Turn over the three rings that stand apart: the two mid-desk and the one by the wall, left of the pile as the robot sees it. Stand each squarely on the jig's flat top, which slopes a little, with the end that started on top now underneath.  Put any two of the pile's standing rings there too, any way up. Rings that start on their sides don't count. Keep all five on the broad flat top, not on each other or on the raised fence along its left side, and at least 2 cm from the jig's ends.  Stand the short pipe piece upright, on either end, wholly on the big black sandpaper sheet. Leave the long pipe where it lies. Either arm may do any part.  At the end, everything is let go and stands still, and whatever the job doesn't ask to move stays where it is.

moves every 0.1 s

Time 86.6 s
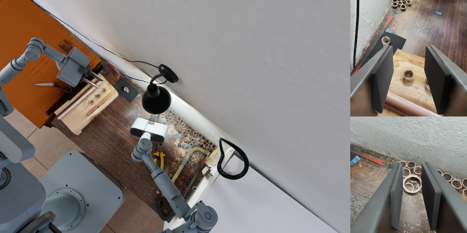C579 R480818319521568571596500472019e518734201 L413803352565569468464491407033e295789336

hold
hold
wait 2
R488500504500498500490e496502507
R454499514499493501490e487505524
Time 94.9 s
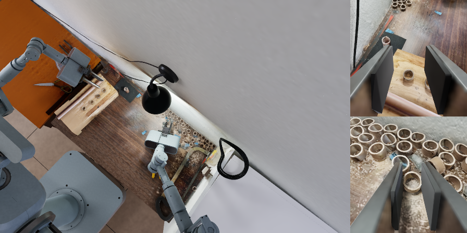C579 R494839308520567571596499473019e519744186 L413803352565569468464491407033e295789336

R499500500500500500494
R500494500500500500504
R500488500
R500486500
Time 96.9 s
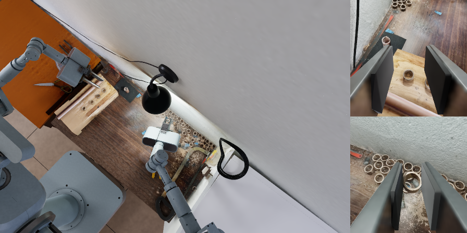C579 R494817309520567571596500474019e524731186 L413803352565569468464491407033e295789336

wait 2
R491500504e498502505
R468502512499496501500e493507519
R436503521499491502500e486512536
R409502526498488503500e476517550
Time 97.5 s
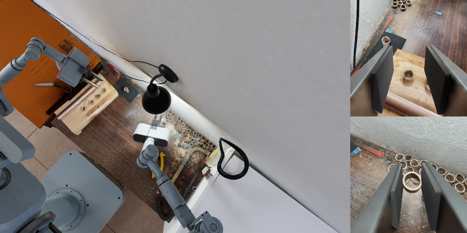C579 R476818315513569571598500481019e519734196 L413803352565569468464491407033e295789336

R387499526498485503500e466520560
R373495522498484503500e457520564
R366488515498483503490e449518564
R366482505499482503490e444514559
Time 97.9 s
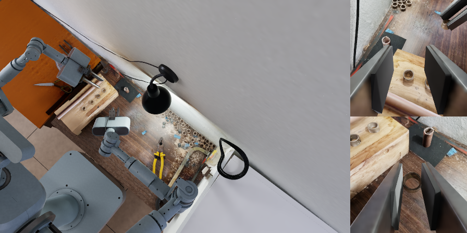C579 R422814323493571570600504506019e501742222 L413803352565569468464491407033e295789336

R377479496500484502504e445510550
R396479491500486501500e448507541
R421482489500489501490e460504528
R454488493500494501490e476501516
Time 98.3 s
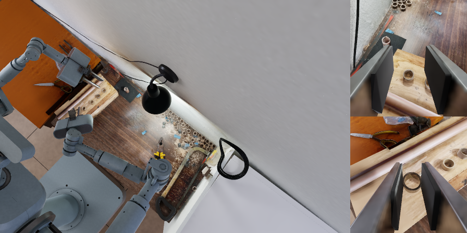C579 R383806320479571567597506524019e483745238 L413803352565569468464491407033e295789336

R482495497500497501504e491500506
R497499499
R500500500500500500490
hold
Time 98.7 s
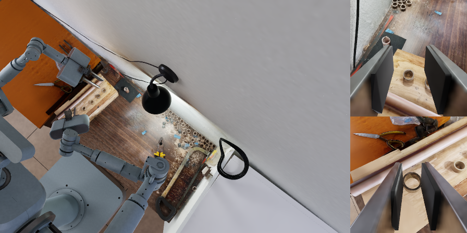C579 R380806320478571567597506525019e481745239 L413803352565569468464491407033e295789336

R500500500500500500504
R500506500
R500512500500500500490
R500513499
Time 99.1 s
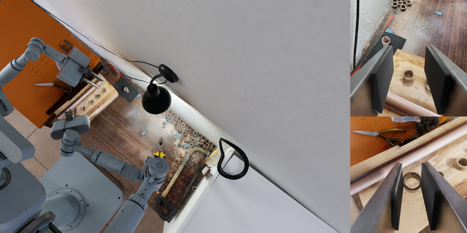C579 R380809319478571567597506525019e480746239 L413803352565569468464491407033e295789336

R500513500500500500504
R500514500
R500511499500501500490e497512494
R500507499e497511494
